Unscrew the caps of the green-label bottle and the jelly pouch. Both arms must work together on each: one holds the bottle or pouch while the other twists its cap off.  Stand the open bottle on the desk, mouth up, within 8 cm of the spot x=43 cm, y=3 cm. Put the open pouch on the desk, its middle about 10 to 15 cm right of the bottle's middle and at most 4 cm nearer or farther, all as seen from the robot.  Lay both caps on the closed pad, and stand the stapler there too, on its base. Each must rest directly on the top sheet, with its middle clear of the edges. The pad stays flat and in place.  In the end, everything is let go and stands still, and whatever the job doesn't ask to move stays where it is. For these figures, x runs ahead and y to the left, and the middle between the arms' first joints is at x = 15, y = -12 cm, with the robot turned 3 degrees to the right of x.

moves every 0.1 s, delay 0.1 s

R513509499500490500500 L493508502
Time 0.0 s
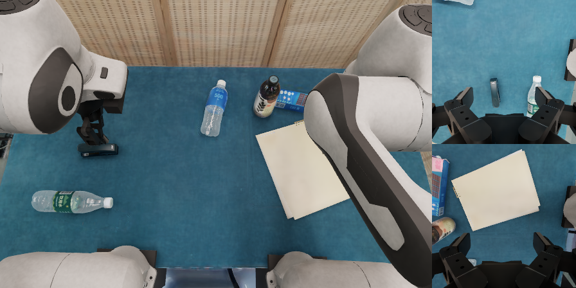C569 R564645311501600499500499400085e561560193 L440644317499600500498499400085e436559199

R525519499500481500500 L486516503500499500500
R542532498500472501500 L477528506500498500500
R548537499500464501500 L473533508500498500500
R553539499500462501500 L469537509500498500500
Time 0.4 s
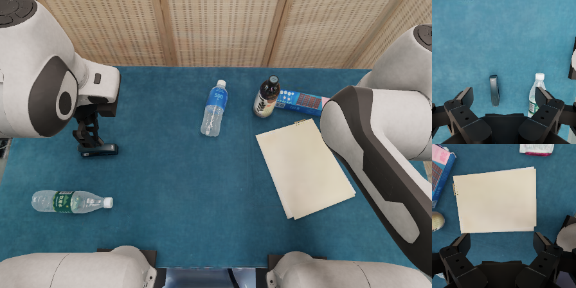C569 R573652311502600499527499404085e563559195 L435649318499600499500499400085e437558202

R554539499500461501500 L467539509500497499500
R554540499500461500500 L466540509
R554540499501461501500 L466540510501498500500
R553540499501461501500 L467539510501497500500
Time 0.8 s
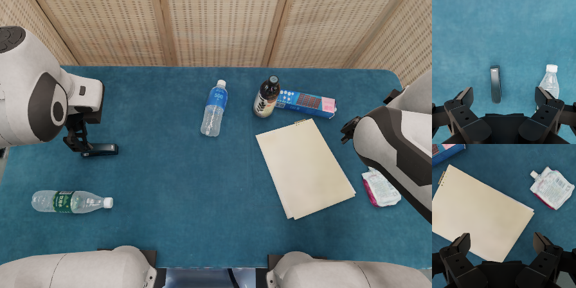C569 R599671309501600499582499442085e571555206 L419668322500600499504499400085e436553217

R554540498500460501500 L467539509500497500500
R555539499500461500500 L468536509
R553539500500461500500 L470533510500498500500
R545533500500468500500 L477526507
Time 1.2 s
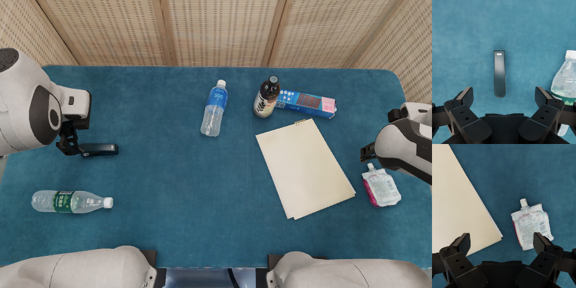C569 R620686308500600500600500496085e577553224 L406684325500600499508499400085e433551235

R540529500500472500500e495503564 L482521505
R523516501500485500500e493503541 L492510503
R509506502500495500500e496502517 L498502502
L501499501
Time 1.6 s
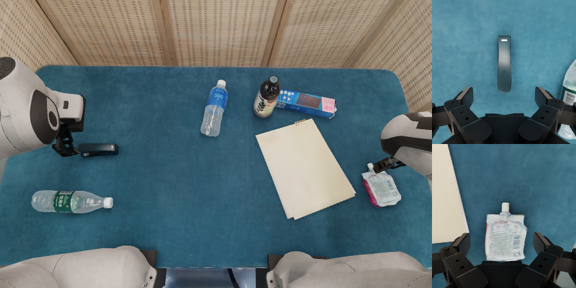C569 R632696307501600499597500526085e577553243 L400691327500600500509500400085e431552245

hold
hold
hold
hold
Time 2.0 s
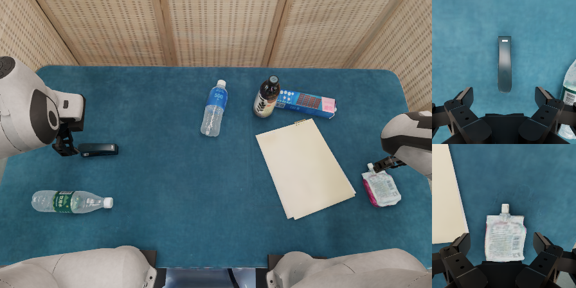C569 R632695307500600500597500526085e576553244 L400691327500600500509500400085e431552245

hold
R498510505500500500460 L503510500500499500480
R497521510500500500460 L505520501500499500480
R497532515500499499460 L506533502501500500484
R497534517500499499465 L505536502501500500493
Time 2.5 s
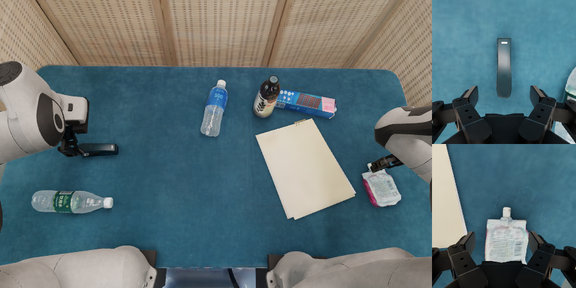C569 R631701309500600500597500526068e573555253 L401696327500600499510499400068e430553250

R499527511501500501475 L503535501
R503521505501501501484 L502532501
R502519502501500500493 L500528502
R500522502 L499526502
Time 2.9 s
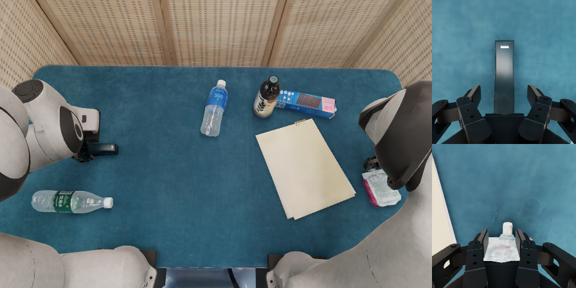C569 R630712313500600500597501526038e570562271 L403711327500600500510500400065e429557265

R500514501500500499462 L499513502500500500460
R502504502501500500463 L500503502500500500460
R502498502501500500465 L500496502501500500460
R501499500500500501474 L500498500500500500460
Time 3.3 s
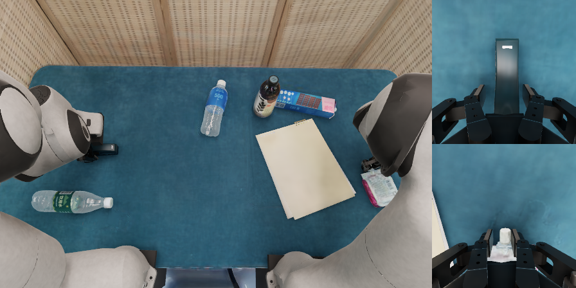C569 R630717313500600500597500526021e570565276 L403716328500600500510500400047e429560272

R500501500500500500483 L500500499500500500460
R500501500500500500485 L499500499500500500467
R500501500500500500485 L499500500500500500472
R500501500500500500485 L500499500500500500476
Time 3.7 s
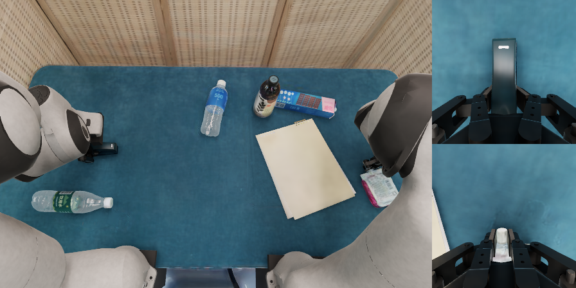C569 R630716313500600500597500526015e571565275 L402716327500600500510500400018e429560271

L500499501500500500489
hold
hold
hold
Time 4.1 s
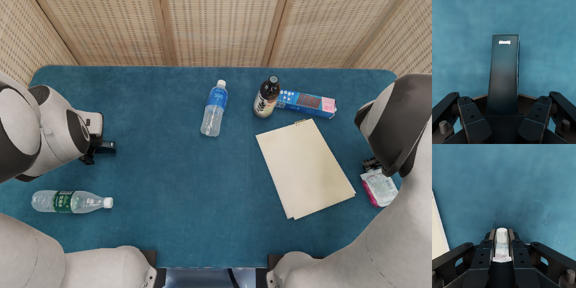C569 R630717313500600500597500526015e571565276 L402716328500600500510500400000e429560271

hold
L500500500500500500514
L500500500500500500506
L500501500500500500509
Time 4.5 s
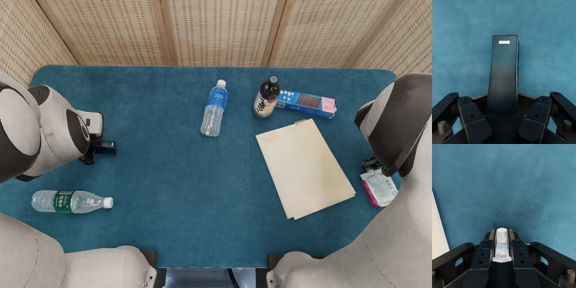C569 R630717313500600500597500526015e571565276 L402716328500600500510500400007e429560271

hold
L500501500500500500510
L500501500500500500506
L500501500500500500509
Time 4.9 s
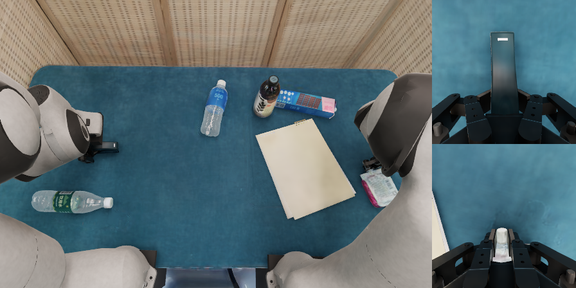C569 R630717313500600500597500526015e571565276 L402716328500600500510500401014e429560271

L500501500500500500506
L500501500500500500510
L500501500500500500506
L500501500500500500510
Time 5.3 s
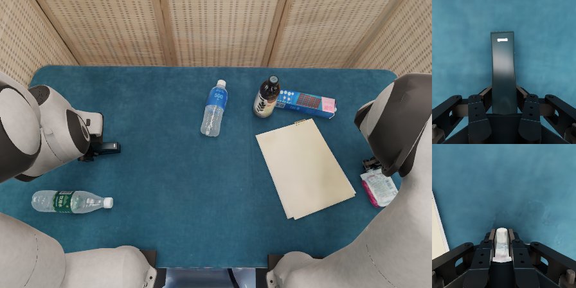C569 R630717313500600500597500526015e571565276 L402716327500600500510499400028e428560271

L500501500500500500507
L500501500500500500505
hold
hold
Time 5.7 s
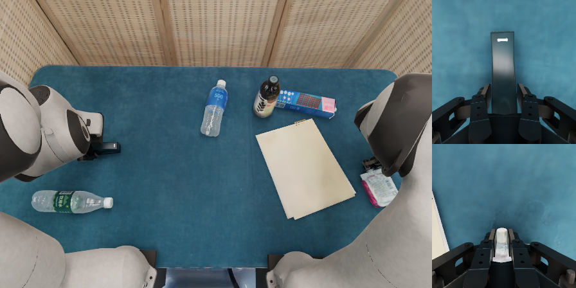C569 R630717313500600500597500526015e571565276 L402716327500600500510499401037e429560272

hold
L507500501500499500505
L513500502500498500505
L518500502
L517499501500498501500
L509499500500498501460
